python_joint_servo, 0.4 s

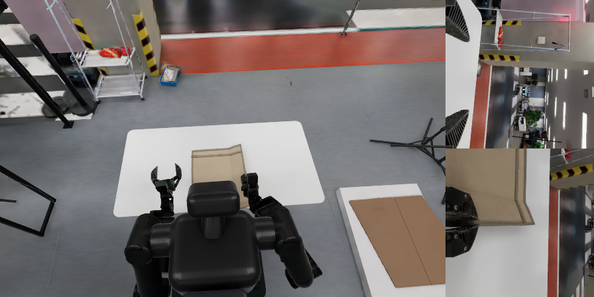R joints 24 -21 12 -132 -26 38 -26, 417 -187 68, 85 4 -52, 5 -100 1, 9. L joints 27 3 -1 -121 5 0 8, 465 252 175, 99 11 -3, 11 -99 5, 93. Camera -161 -17 1284, 53 -3 -84, -5 -100 0
right.servo_j([0.418, -0.365, 0.206, -2.312, -0.448, 0.662, -0.445])
right.gripper.move(0.009)
left.servo_j([0.464, 0.054, -0.021, -2.117, 0.084, 0.006, 0.146])
left.gripper.move(0.093)

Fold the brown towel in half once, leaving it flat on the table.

right.servo_j([0.266, -0.242, 0.355, -2.549, -0.517, 0.992, -0.714])
right.gripper.move(0.000)
